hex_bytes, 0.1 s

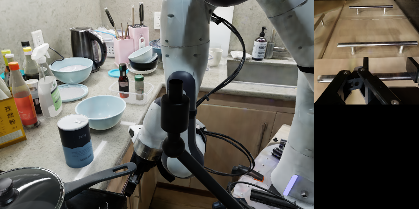R -84 621 581, -33 94 6, -25 -2 -97, 61. Camera 523, 0 48 88, 100 0 0

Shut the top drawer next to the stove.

7D78008138008008004D3
